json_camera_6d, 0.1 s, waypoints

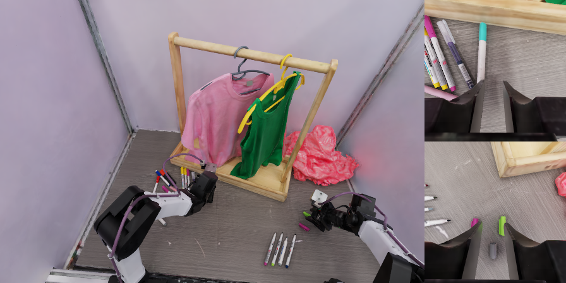R 379 281 822, -56 -3 83, 59 -72 37, 32. L -27 218 922, 15 -9 98, 97 20 -13, 28. Camera 864, 1 -69 -73
{"right": {"position": [0.379, 0.281, 0.822], "rotation": [-0.589, -0.691, -0.419, 0.587, -0.722, 0.366], "gripper": 0.032}, "left": {"position": [-0.027, 0.218, 0.922], "rotation": [0.181, -0.976, -0.120, 0.971, 0.197, -0.133], "gripper": 0.028}}

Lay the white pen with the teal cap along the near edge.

{"right": {"position": [0.379, 0.281, 0.821], "rotation": [-0.590, -0.692, -0.416, 0.588, -0.721, 0.366], "gripper": 0.032}, "left": {"position": [-0.028, 0.195, 0.935], "rotation": [0.178, -0.970, -0.165, 0.955, 0.211, -0.208], "gripper": 0.028}}
